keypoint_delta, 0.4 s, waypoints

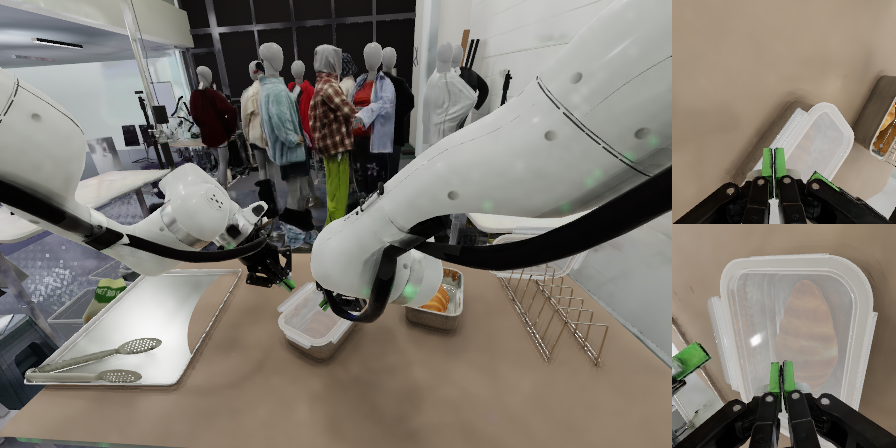R -43 426 508, -45 84 31, 69 55 -47, 0. L -133 416 567, 52 85 9, 83 -53 16, 0. Camera 504, -2 42 91, 100 5 0

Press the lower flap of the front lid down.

R500506500497498503503503498 L508538496504497502497502500
